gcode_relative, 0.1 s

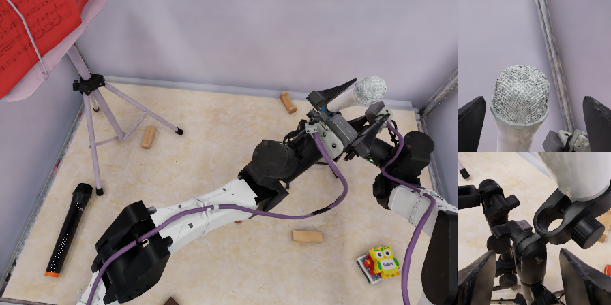R 509 -197 174, 55 84 2, 84 -55 -2, 51. L 425 -201 397, 48 -66 57, -68 -70 -23, 77. Camera 69 0 797, 49 5 -87, 11 -99 0

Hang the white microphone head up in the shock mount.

T1 G91 G1 X0.4 Y-0.2 Z0.9 A-0.1 B-0.4 C0.0 S10.2
T2 G91 G1 X0.0 Y0.0 Z0.0 A0.0 B0.0 C0.0 S75.8
